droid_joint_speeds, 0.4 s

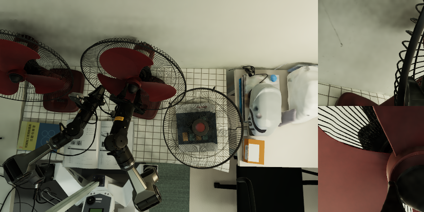R joints 29 78 -91 -46 54 -103, 390 -237 446, 92 -18 -35, 33 82 46, 46. L joints -52 105 -91 -95 -29 52, 422 -79 331, 89 -40 -22, -20 -78 60, 9. Camera 210 -347 1213, 15 0 -99, 2 -100 0

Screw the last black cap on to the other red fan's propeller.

[0.00, 0.00, -0.01, 0.00, 0.00, 0.00, 1.00, 0.00, 0.00, 0.00, 0.00, 0.00, 0.00, 0.88]
